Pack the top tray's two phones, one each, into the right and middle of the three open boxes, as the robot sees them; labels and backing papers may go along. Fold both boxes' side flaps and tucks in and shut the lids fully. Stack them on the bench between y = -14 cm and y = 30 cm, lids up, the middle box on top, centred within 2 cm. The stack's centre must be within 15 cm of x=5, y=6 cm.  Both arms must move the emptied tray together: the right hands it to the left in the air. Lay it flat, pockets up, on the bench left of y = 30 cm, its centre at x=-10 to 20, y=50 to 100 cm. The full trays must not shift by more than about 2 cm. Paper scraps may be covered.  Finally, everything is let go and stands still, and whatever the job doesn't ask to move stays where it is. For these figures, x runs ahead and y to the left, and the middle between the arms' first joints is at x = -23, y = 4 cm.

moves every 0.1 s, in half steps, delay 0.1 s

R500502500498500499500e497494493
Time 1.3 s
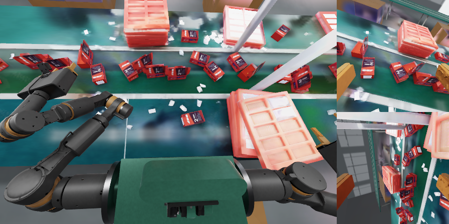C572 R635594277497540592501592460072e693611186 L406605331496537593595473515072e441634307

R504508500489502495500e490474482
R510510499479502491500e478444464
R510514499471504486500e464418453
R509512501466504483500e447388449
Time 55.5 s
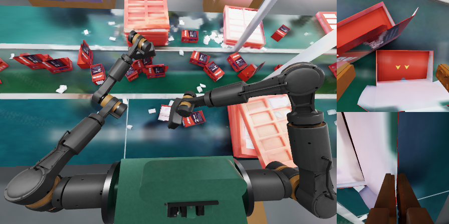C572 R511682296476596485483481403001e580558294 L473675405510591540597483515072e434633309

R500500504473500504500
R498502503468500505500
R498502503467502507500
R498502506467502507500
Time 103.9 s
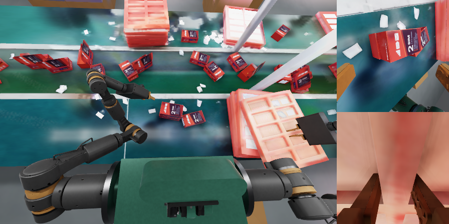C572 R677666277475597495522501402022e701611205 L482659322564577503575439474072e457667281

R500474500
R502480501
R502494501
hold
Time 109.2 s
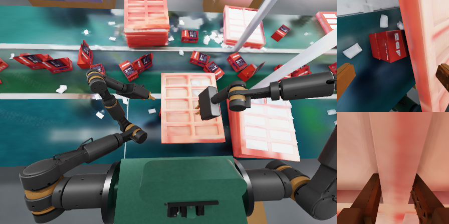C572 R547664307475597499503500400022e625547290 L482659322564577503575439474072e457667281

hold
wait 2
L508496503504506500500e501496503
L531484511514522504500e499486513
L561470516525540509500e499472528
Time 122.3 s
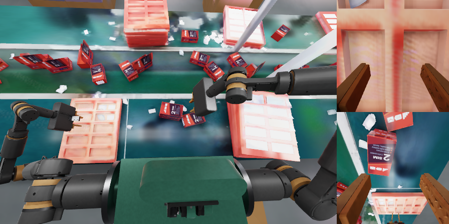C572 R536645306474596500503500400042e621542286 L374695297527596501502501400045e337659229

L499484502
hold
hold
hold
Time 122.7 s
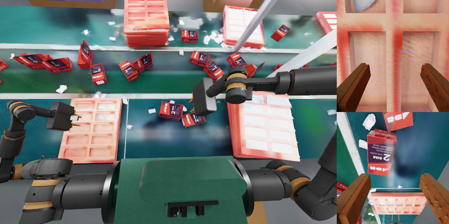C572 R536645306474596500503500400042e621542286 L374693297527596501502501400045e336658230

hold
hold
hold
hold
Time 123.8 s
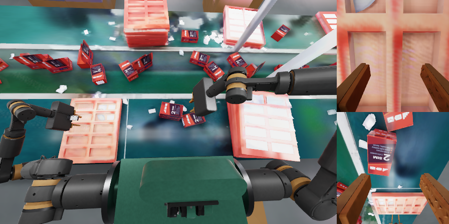C572 R536645306474596500503500400042e621542286 L374693297527596501502501400045e336658230

done
